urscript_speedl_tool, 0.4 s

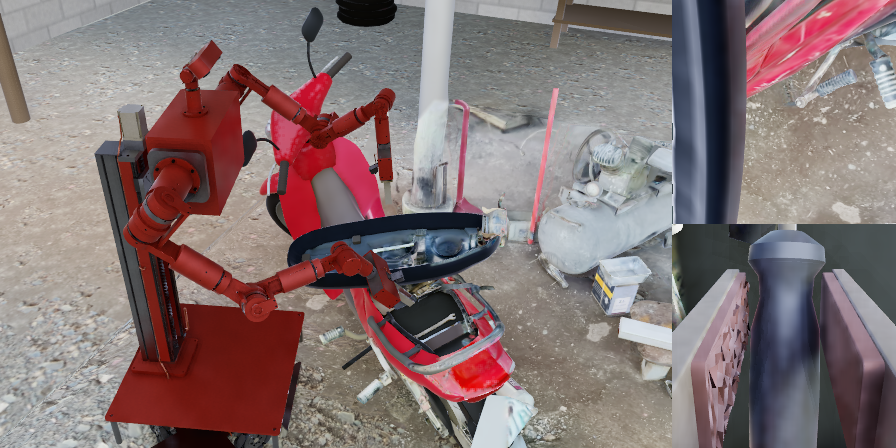R 211 1264 1458, 66 72 19, 19 8 -98, 21. L 169 1121 1816, 12 99 -2, 3 2 100, 85. Camera 1937, 0 56 83, 100 0 0

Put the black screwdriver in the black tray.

speedl(in_tool([-0.003, 0.012, 0.046, 0.00, 0.01, 0.03]), a=5) # right
rq_move(255) # right
speedl(in_tool([0.000, 0.000, 0.000, 0.00, 0.00, 0.00]), a=5) # left
rq_move(24) # left
